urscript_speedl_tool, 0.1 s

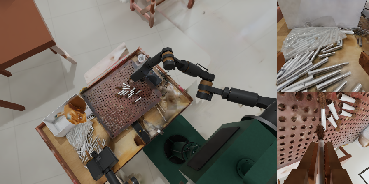R -43 898 331, -63 75 -18, -41 -53 -75, 5. L -249 940 -57, -62 36 70, 76 3 65, 72. Camera 1016, 0 96 26, 100 0 0

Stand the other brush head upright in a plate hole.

speedl(in_tool([0.038, -0.048, -0.014, 0.87, 0.20, -0.96]), a=5) # right
rq_move(254) # right
speedl(in_tool([0.000, 0.000, 0.000, 0.00, 0.00, 0.00]), a=5) # left
rq_move(0) # left
